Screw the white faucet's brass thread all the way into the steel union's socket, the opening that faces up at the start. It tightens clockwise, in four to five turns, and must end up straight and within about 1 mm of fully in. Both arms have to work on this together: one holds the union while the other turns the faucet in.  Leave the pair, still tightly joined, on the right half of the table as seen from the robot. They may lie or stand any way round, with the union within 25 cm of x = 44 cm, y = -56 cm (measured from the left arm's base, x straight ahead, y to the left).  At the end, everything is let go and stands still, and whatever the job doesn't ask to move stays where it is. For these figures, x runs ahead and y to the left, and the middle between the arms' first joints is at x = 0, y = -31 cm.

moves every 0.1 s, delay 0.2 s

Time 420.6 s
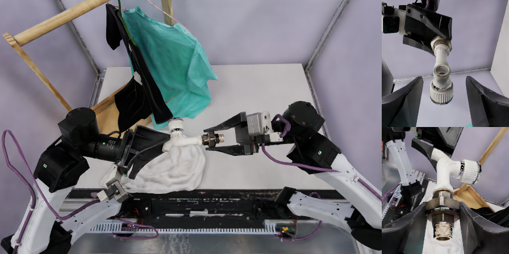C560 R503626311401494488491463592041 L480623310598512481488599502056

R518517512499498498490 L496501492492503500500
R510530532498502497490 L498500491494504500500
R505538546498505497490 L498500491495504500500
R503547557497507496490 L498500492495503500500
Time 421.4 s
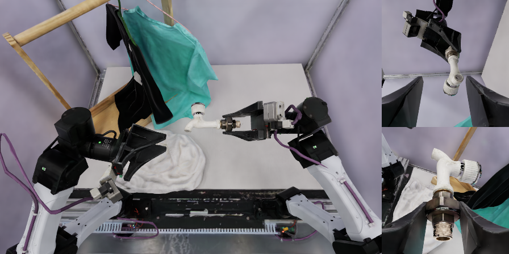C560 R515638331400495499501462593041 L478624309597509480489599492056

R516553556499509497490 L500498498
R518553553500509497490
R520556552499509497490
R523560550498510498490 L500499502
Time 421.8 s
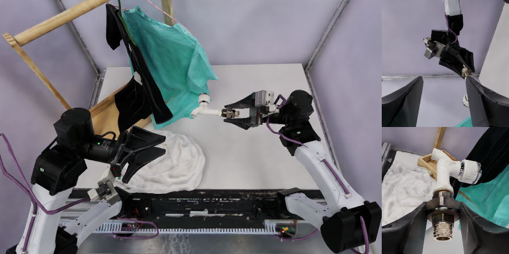C560 R519655350401499511510468594041 L477623308597509479488599490056

R525561548498510498490
R527561545499510498490
R528560542499509498490
R530561539499509498490
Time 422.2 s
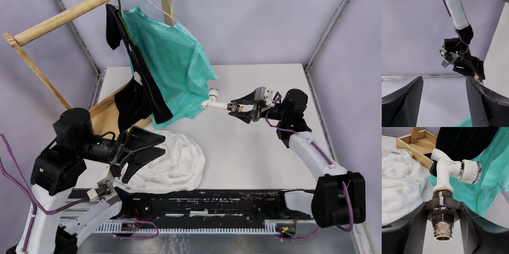C560 R527673367403502523522472594041 L477623308597509479488599490056

R531562536498509498490
R532563533498509498490
R533563530498509498490
R534565527498510499490
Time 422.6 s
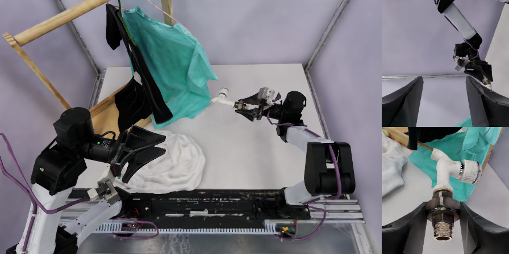C560 R537691381406504535533476591041 L477623308597509479488599489056

R536566525497510499490
R532563520497510499490
R528559516497509499490
R517548509499505499490
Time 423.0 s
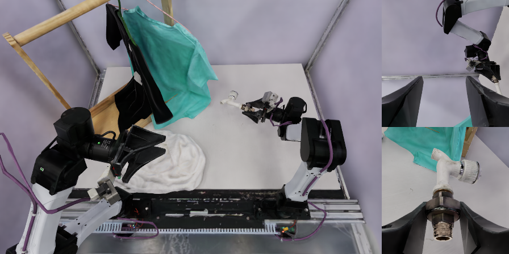C560 R549711391411507545543480588041 L478623308597509479488599490056

R509540505500503499490
R503530502501501499490
R501523501501500499490
R500516500
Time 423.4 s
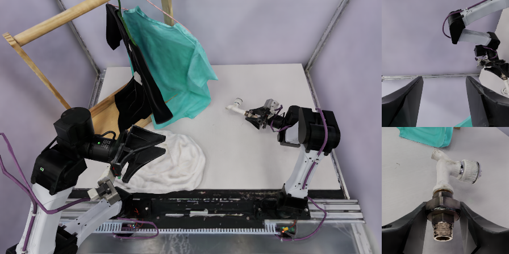C560 R554727393414509550549485586041 L478623308597509479488599490056

R500513500500499500490
R500509500
R500508499
R500507498498499500522
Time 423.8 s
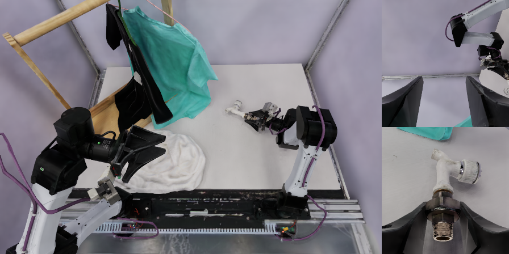C560 R555732394414509550549484586041 L478623308597509479488599490056

R500506498497499500522
R500507497497499500519
R499509496495499501500
R499510494495499501500
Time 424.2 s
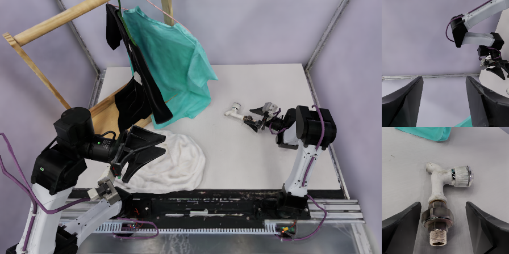C560 R555731395414508551549481585061 L478623308597509479488599490056

R499510494494499501500
R499509495495499501500
R498504494494500501500
R498497494494500501500
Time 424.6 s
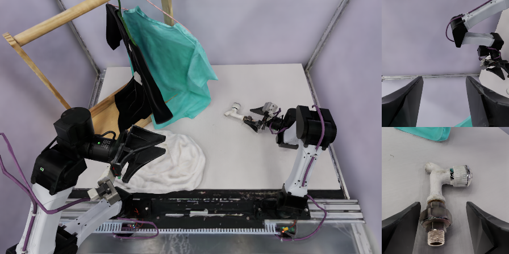C560 R555732395414508550548482586061 L478623308597509479488599490056

R499484493494499501500
R500470493495499501500
R507454489
R514448485500498501500
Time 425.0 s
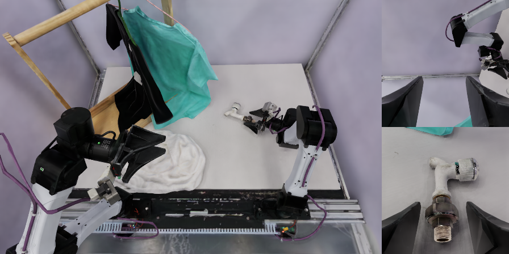C560 R555732393414511549548489587061 L478623308597509479488599490056

R517455485502499500500
R516465487502500500500
R506481490
R500491492
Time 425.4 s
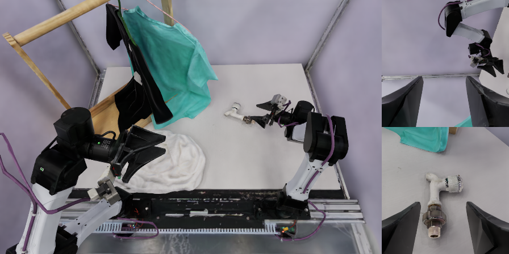C560 R560717392414510551549485586061 L478623308597509479488599490056

R497495494
R497495495
R497494496
R497494496
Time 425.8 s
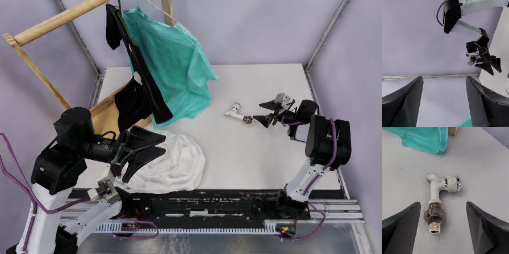C560 R562715391414510550549487586061 L478623308597509479488599490056

R498494496
R498496497
R498498498
hold
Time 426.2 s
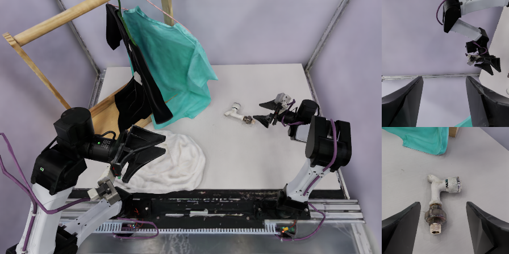C560 R561713390414510550549486586061 L478623308597509479488599490056

hold
hold
hold
hold
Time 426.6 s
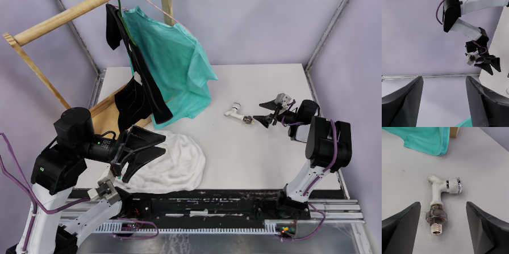C560 R561713390414509550549486586061 L478623308597509479488599490056

hold
hold
hold
hold
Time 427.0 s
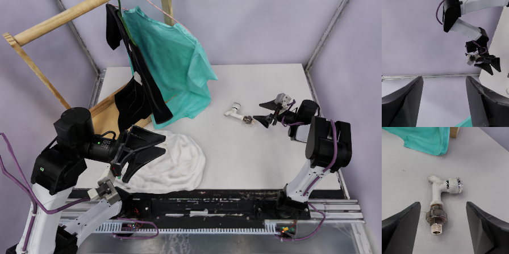C560 R561713390414509550549486586061 L478623308597509479488599490056

hold
hold
hold
hold
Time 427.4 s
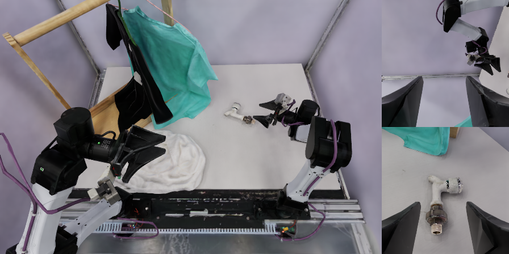C560 R561713390414509550549486586061 L478623308597509479488599490056

hold
hold
hold
hold
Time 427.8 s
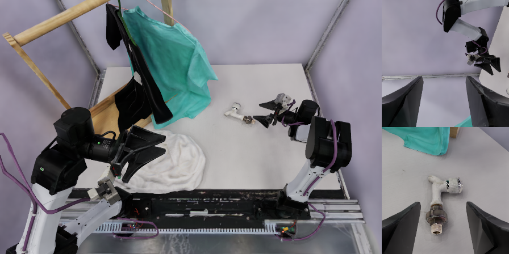C560 R561713390414509550549486586061 L478623308597509479488599490056

done
